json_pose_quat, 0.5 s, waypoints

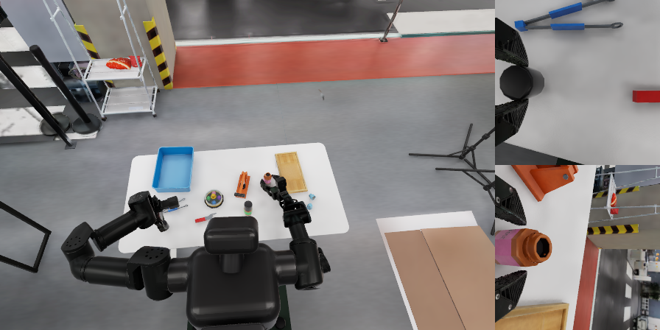R 602 -197 30, 87 31 -37, 34 -94 1, 59. L 344 360 55, 1 -5 -100, -96 -28 1, 42. Camera -188 -29 1405, 54 -4 -84, -6 -100 1
{"right": {"position": [0.602, -0.197, 0.030], "rotation": [0.094, -0.816, -0.144, -0.552], "gripper": 0.059}, "left": {"position": [0.344, 0.360, 0.055], "rotation": [0.017, 0.798, -0.602, 0.019], "gripper": 0.042}}

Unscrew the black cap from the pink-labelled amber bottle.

{"right": {"position": [0.603, -0.196, 0.031], "rotation": [0.095, -0.816, -0.145, -0.552]}, "left": {"position": [0.341, 0.364, 0.035], "rotation": [0.018, 0.798, -0.602, 0.016], "gripper": 0.058}}
